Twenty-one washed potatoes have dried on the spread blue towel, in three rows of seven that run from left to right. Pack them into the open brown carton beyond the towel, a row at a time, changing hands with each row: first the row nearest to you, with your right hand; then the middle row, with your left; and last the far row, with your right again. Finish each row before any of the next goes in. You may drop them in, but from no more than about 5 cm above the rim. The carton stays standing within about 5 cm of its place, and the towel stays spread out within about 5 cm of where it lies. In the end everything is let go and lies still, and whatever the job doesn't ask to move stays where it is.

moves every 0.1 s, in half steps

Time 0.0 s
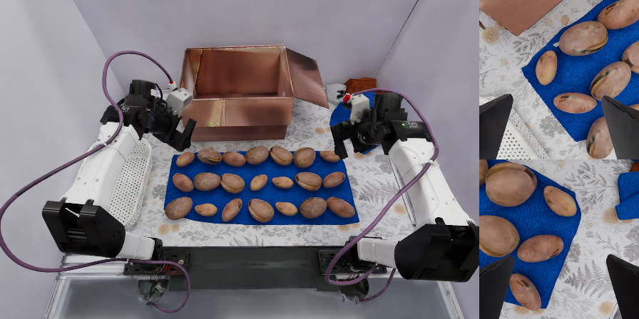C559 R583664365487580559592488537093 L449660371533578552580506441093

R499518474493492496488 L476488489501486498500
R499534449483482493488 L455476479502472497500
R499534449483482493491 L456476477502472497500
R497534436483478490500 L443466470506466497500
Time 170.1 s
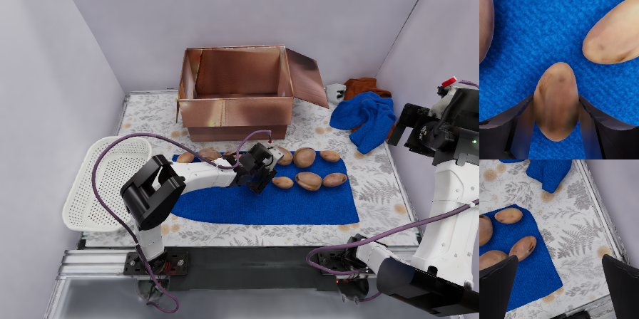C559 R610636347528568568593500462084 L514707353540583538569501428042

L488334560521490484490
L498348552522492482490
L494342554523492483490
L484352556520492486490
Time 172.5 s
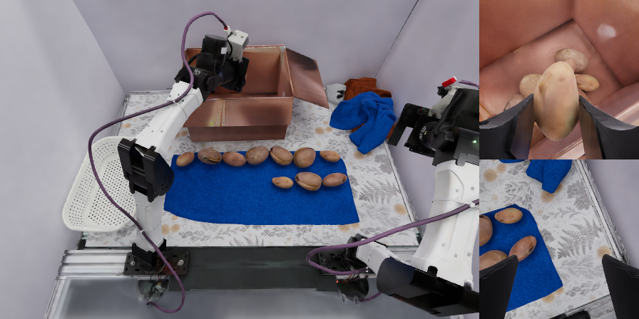C559 R610636347528568568593500462084 L496644417542550576587503450042

L504462533516498488490
L507452527517498487490
L506450526517498487490
L507452525517498487490
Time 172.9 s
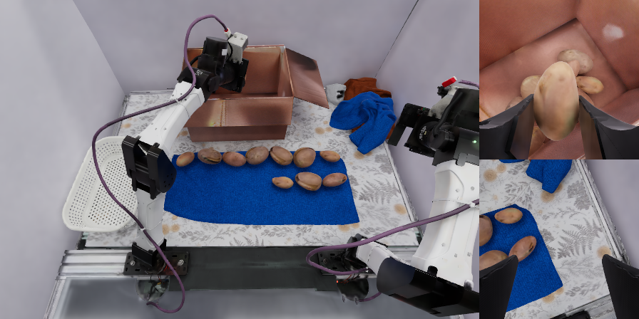C559 R610636347528568568593500462084 L496646420542550576587502451042

L507452525516498488490
L506454522516498488490
L506456522514498487490
L505452519514498487490
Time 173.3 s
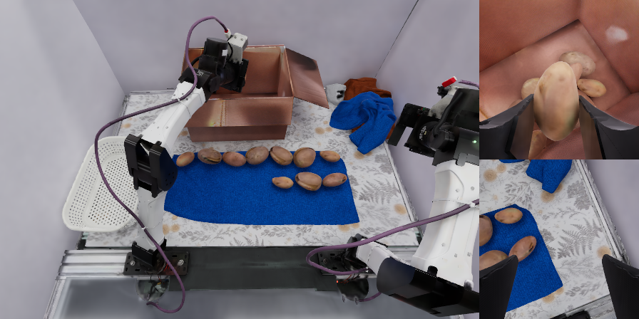C559 R610636347528568568593500462084 L496648422541549576587502451042

L504450516514498487521
L506446513514498487521
L508442509516500488521
L507442508514500487500
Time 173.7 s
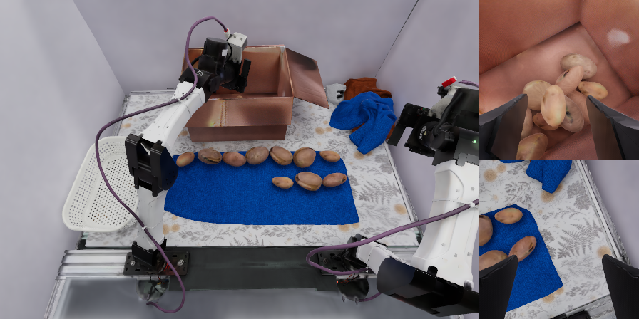C559 R610636347528568568593500462084 L496648423542548577587502451062

L508448507513500489500
L504454505510498490500
L503466502507498492500
L501480498
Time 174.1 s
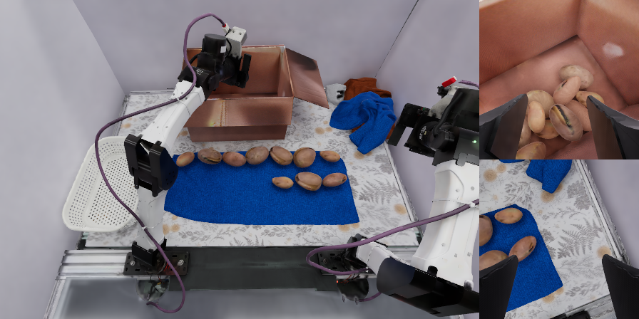C559 R610636347528568568593500462084 L497643425543543579588501452062

L499488497
L498492496
L499494495
L498494496
L498494496
L498496496
L498496496
L498496496
L498496496
L498496496
L498496496
L498496496
